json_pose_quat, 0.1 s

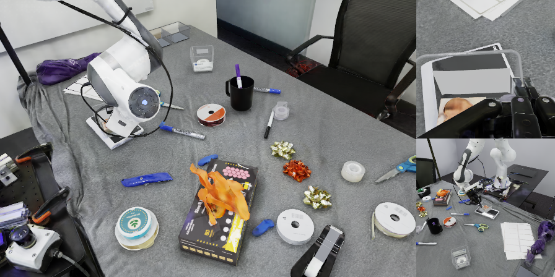R 458 73 90, 8 84 -53, 98 -18 -13, 3. Camera 267 -714 624, 40 62 -68, 81 -58 -6
{"arm": {"position": [0.458, 0.073, 0.090], "rotation": [0.350, -0.691, -0.538, -0.332], "gripper": 0.003}}

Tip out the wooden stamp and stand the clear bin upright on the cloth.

{"arm": {"position": [0.457, 0.079, 0.108], "rotation": [0.341, -0.695, -0.544, -0.322], "gripper": 0.000}}
